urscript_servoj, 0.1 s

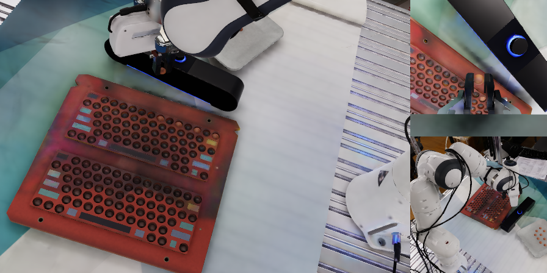R joints 3 14 -10 -133 6 146 80, 519 -64 100, 0 3 -100, -73 -68 -2, 15. Camera 385 415 733, 1 -50 -87, -93 -31 18
servoj([0.0491, 0.2408, -0.1747, -2.3163, 0.1012, 2.5417, 1.3921])
rq_move(210)

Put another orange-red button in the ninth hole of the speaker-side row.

servoj([0.1304, 0.2454, -0.1703, -2.3284, 0.0603, 2.5674, 1.6129])
rq_move(224)
